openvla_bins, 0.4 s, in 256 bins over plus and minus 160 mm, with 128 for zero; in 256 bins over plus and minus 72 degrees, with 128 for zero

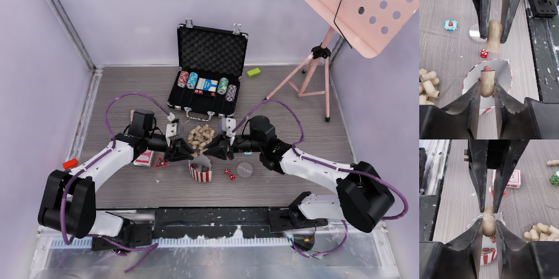R -9 34 844, -99 4 16, 3 -89 46, 16. L -64 48 880, 96 16 24, 1 81 -58, 18. Camera 955, 0 -47 -88

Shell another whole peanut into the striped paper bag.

123 132 136 127 152 115 36 128 128 129 91 110 118 42
